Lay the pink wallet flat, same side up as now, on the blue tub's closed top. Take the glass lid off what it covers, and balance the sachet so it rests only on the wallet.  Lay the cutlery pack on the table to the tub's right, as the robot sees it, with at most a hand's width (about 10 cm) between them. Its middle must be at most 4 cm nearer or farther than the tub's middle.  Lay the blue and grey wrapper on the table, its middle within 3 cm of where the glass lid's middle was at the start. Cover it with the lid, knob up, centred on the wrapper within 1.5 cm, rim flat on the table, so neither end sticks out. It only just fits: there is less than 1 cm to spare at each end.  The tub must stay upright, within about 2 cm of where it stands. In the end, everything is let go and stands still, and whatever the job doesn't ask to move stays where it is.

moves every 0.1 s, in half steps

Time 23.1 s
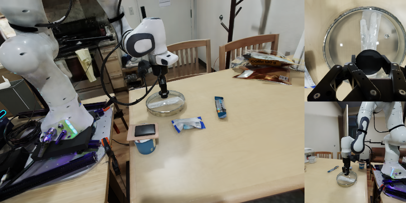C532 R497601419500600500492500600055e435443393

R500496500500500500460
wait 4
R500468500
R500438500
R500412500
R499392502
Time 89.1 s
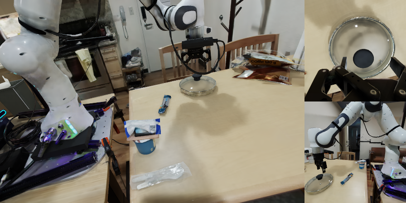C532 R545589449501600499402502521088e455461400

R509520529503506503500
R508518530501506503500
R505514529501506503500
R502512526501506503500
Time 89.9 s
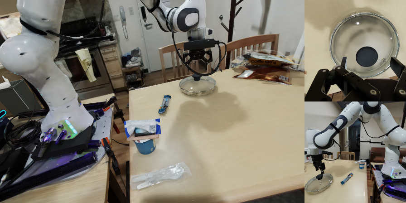C532 R547591451501600500402501521088e458464401

R496506518501506503500
R498504512
R500502506
hold
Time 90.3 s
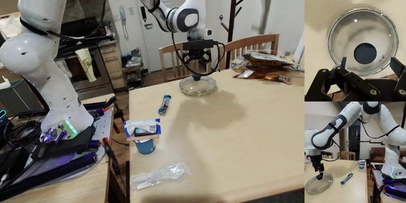C532 R546592453500600500403500523088e458464402

hold
R501500496
hold
hold
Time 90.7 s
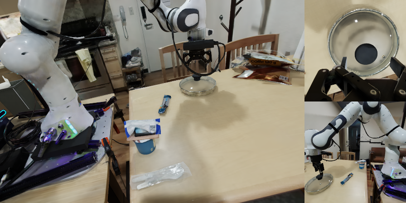C532 R547592453500600500403500524088e458465403

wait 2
R498518499
R496538499
R498550499
R502556501
R508544503
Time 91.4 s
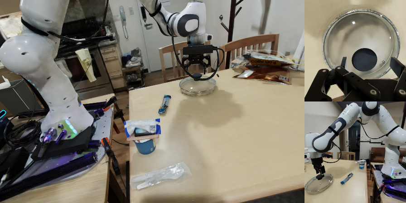C532 R545598452498600500403498524088e460467403

R511530504
R513514505
R513504505500498494500
R513500505500498494472
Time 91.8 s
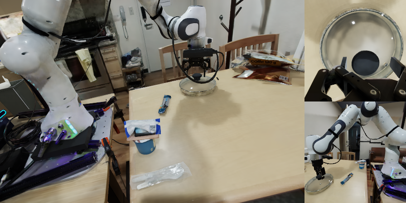C532 R545601453497600500403498524086e461469403

R511500504500498494472
R508502501499498496475
R505502498499498496485
R503504497499500497494
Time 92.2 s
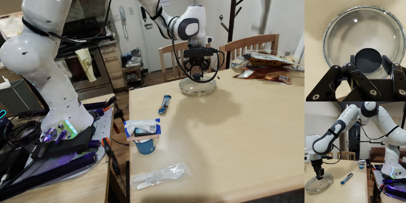C532 R546600453500600501403499524060e461469404

R501504496
hold
hold
hold
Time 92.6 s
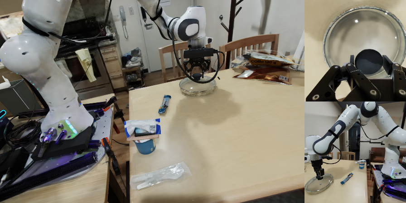C532 R546601453500600500403500524060e461469404

hold
hold
hold
R498498499500500500460
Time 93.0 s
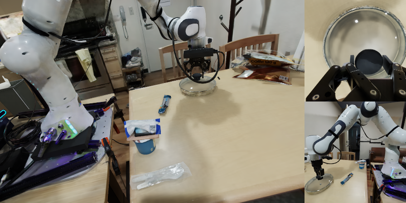C532 R546601453500600500403500524058e461469404

R498498499500500500460
R498498499500500500460
R498498499500500500460
R498498499500500500460
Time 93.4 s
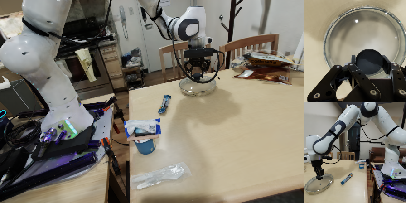C532 R547601453500600500403500524055e461469404

R498498499500500500460
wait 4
R498470499
R498440499
R496412499
R494386498
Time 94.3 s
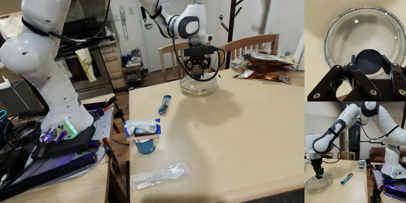C532 R548597453501600500403501524055e460468403

R490402499
R485428499
R484458498
R484476498502500507490
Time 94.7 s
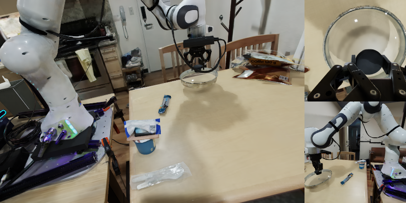C532 R548589453502600499403502523055e457463403

R485484499502500507490
R491482501
R495482502
R499486502
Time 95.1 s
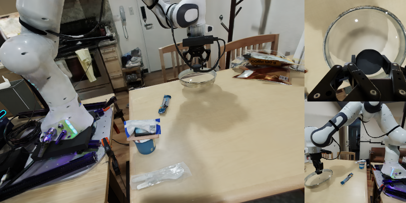C532 R546587453500600499403500524055e456462402

R499492502
hold
hold
R500504500
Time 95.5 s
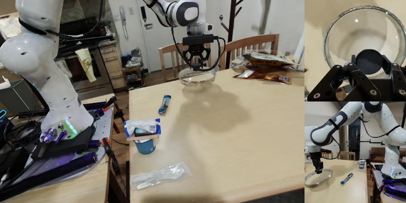C532 R546586453499600500403500524055e456462402

hold
hold
hold
R478502484
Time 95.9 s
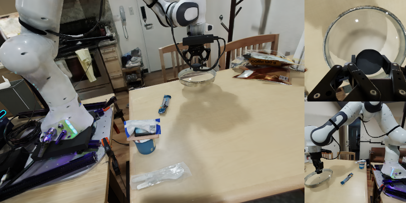C532 R546586453499600500403499523055e456461401

R454504469
R431504455
R419500446
R414494444
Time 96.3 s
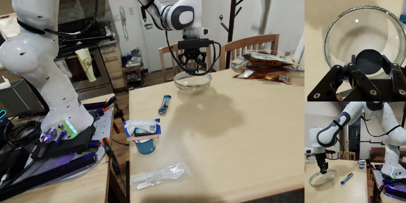C532 R537588447497600499403498523055e452457399

R430490457
R429490456502500494490
R427490455502500494490
R420492451502500494490
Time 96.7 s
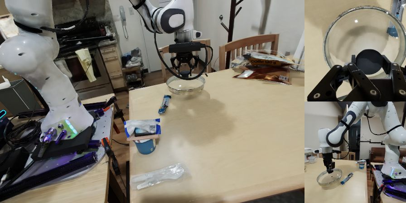C532 R527589440497600499403498523055e446451396

R435492460502500494490
R434492458502500494490
R432490457502500494490
R425492453502500494490
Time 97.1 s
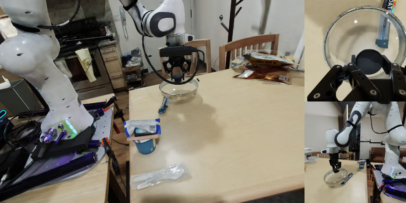C532 R516590433497600499403497523055e440446394

R439490462502500494490
R437492461503500492490
R441494462503500492490
R441496462503500492490
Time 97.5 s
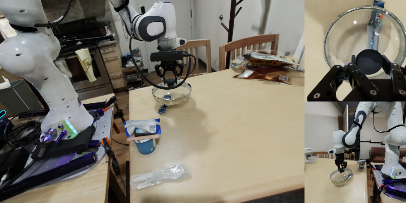C532 R506591427497600499403498524055e434443392

R448496467502500494490
R462494476502500494490
R474496483505500493490
R483498488505500493490
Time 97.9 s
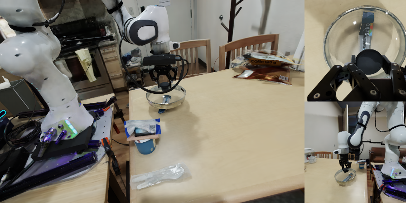C532 R499592422497600499403497524055e430441390

R488500492503500492490
R492502493502498494490
R493502495502498494490
R496500494503498492490
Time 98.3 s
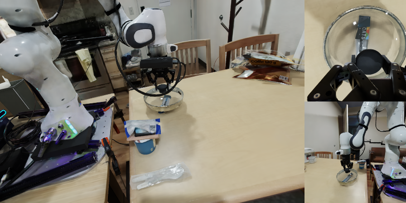C532 R496594420497600499403497524055e429440390

R498500495503500492490
R499500496503500492490
R503496499502500494490
R506492500502500494490
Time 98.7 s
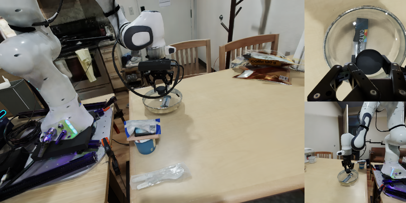C532 R494595419497600499403497524055e429440390

R509490503502498494490
R511490504503498492490
R511490504503500492490
R511490504502500494490
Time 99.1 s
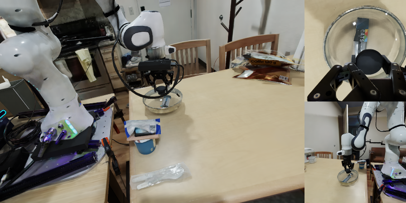C532 R495595419498600500403498524055e429440390

R508490503
R506492502
R504496501
hold
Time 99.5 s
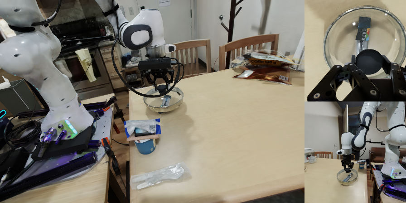C532 R496593420500600500403500524055e428440390

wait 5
R501508503
R501514503
R501516503
R501522503
R503526503
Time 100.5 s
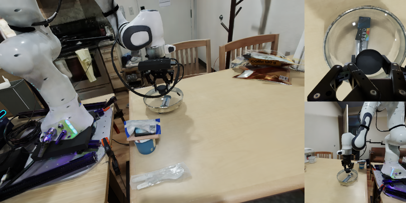C532 R495594420500600501403500524055e429440390

R503530503
R504532501
R504532501
R506532500
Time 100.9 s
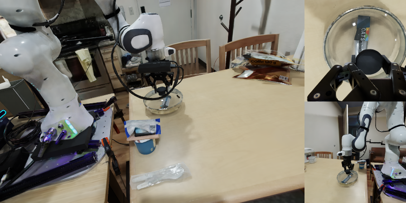C532 R495597420500600502403499524055e431441390

R507532498
R509532499
R509526499
R510520501
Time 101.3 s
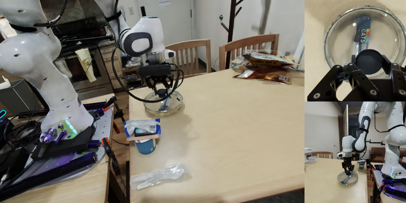C532 R494600420499600502403499523055e434442390

R510516501
R512512502
R512512502
R512512502
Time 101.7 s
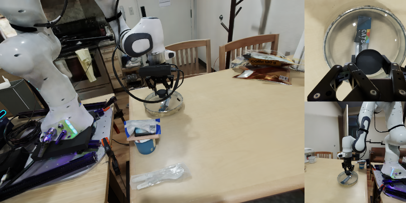C532 R495600420500600501403499523055e434443390

R509510503
R507508505
R503506503
R500504500
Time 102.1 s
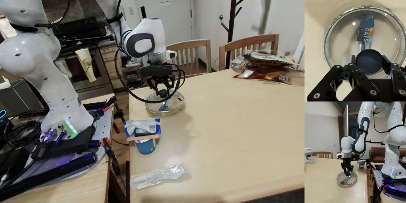C532 R496601420500600501403500523055e436443391

R496504499
R495504496
R495504496
R495504496
R495504496
R494504498
R494504498
R494504498
R495504496
R494504498
R494504498
R494504498
R494504498
R494504498500500500533
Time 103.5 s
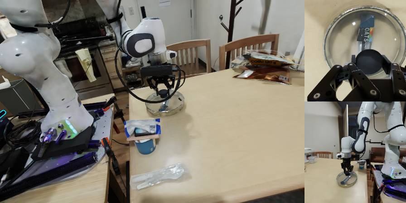C532 R496601420500600501403500524055e436444391

R494504498500500500533
R494504498500500500533
R498500499500500500526
R504492501499500497517
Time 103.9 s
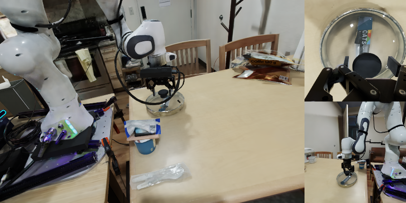C532 R495603420498600500403499524084e437444391

R508490503499500496508
R507488505
R505488504
R504490501
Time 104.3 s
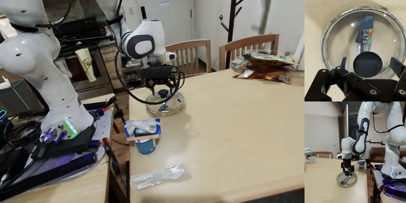C532 R496602420500600500403500524088e437444391

R502492501
R501494498
hold
R496500499
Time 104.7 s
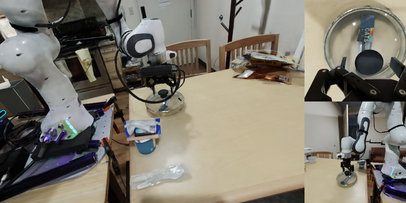C532 R496601420501600500403501524088e435443391

R494478498
R494454498
R494412498
R492380499
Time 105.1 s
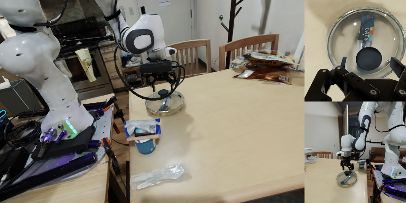C532 R497595420502600499403502524088e431441391

R490376499
R487384495
R485424495
R482462496502496505500
